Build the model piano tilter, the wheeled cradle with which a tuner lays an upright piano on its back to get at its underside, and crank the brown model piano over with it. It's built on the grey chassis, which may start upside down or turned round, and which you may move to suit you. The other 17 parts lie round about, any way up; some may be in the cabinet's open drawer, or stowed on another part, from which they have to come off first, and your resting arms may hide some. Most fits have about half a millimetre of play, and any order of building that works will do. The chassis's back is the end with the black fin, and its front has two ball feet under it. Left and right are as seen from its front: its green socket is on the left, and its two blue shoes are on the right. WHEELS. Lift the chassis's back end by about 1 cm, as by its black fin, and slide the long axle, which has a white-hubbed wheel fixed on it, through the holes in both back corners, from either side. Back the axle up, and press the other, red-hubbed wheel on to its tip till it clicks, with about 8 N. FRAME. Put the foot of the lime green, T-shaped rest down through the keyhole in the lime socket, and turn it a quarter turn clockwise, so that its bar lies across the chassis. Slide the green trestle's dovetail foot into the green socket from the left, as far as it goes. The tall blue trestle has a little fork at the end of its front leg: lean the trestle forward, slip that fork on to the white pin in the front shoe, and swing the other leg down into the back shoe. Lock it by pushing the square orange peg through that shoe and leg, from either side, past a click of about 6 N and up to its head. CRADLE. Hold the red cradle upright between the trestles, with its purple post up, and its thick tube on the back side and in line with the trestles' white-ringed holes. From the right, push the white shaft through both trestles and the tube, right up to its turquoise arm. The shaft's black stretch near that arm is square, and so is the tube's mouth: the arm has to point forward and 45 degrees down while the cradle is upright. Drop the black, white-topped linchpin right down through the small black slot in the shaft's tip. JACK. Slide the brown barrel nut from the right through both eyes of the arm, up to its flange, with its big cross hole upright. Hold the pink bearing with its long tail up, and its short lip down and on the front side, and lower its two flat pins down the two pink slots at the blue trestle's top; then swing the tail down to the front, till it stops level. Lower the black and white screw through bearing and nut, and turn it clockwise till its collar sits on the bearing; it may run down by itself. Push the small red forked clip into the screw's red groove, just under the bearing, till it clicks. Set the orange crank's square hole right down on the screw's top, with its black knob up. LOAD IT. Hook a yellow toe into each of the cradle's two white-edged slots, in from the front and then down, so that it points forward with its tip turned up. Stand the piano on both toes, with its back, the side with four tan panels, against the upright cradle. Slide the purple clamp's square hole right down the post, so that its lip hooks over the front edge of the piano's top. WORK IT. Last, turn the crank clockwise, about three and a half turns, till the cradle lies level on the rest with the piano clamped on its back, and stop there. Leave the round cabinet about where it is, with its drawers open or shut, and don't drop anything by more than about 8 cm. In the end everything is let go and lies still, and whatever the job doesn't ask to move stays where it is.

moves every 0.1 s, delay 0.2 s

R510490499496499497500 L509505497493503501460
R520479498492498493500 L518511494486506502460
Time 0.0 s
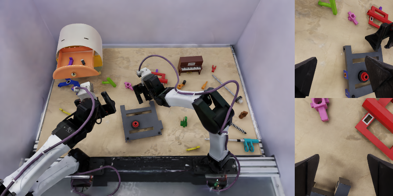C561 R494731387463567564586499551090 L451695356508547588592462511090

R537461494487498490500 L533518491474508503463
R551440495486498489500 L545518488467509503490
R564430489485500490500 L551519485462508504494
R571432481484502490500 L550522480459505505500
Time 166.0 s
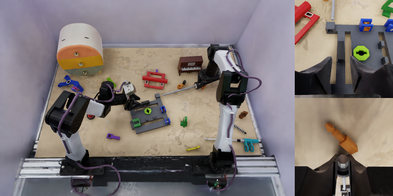C561 R574738407500600494528494404018 L494725373594525524528488405034

R500496501 L501499502
R500496501
R500496501
R500496501
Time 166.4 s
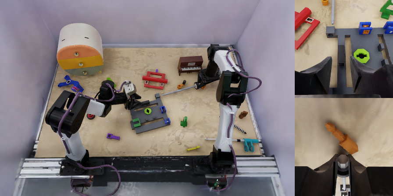C561 R574738408499600494529494404018 L495723373594523523526490404034

R500496501
R500496501
R500496501
R500496501
R500497501
R500497501
R500497501
R500497501
R500497501
R499497501
R500497501
R500497501
R500497501
R500499500 L505506501
L510511503
L509510503
L510508505
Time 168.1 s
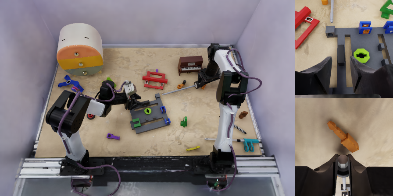C561 R574737408499600495529495404018 L496725373594524523526490404034

L510502507502498498500
L511501508503498498500
L511502507502499498500
L508501506502498498500
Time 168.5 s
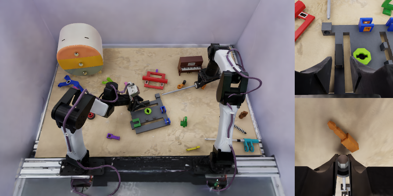C561 R574737408499600495529495404018 L498729373594526522525488404034

L507499507503498498500
L507499506503498498500
L508500506502499498500
L507499506502499498500
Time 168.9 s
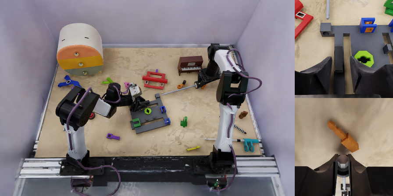C561 R574737408499600495529495404018 L501732374594526522526488404034

L505497506502499498500
L503495505502498498500
L502494504502498498500
L502495503
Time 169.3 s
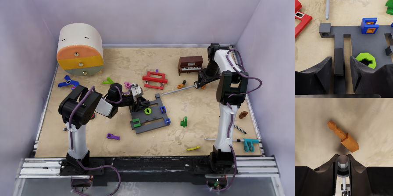C561 R574737408499600495529495404018 L502733374594526522525488404034

L501495503
L501496502
L500498501
hold
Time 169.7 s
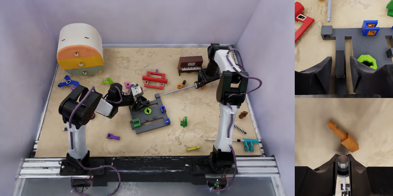C561 R574737408499600495529495404018 L503732375594524523526490404034

hold
L499502499
L499502498
L499502498
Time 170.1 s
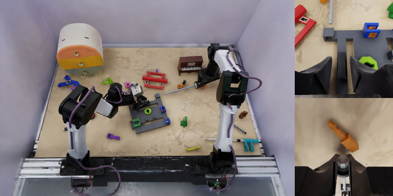C561 R574737408499600495529495404018 L503731376594523524527490404034

L499502498
L499502498
L499502498
L500502498
L499502498
L499502498
L499502499
hold
L500501499500501500466
L500501500500501500466
L500501500500501500477
